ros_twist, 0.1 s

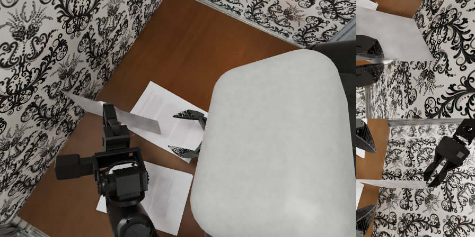R 263 -63 157, 94 35 0, 35 -94 1, 92. L 433 -18 260, 71 -51 -49, 10 -61 78, 8. Camera 163 54 886, 12 -22 -97, -87 -49 0

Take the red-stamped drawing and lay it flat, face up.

right_twist: {linear: {x: 0.000, y: 0.007, z: 0.003}, angular: {x: 0.00, y: 0.00, z: 0.00}}
right_gripper: {position: 0.092}
left_twist: {linear: {x: 0.003, y: -0.007, z: 0.002}, angular: {x: -0.03, y: 0.01, z: 0.04}}
left_gripper: {position: 0.006}
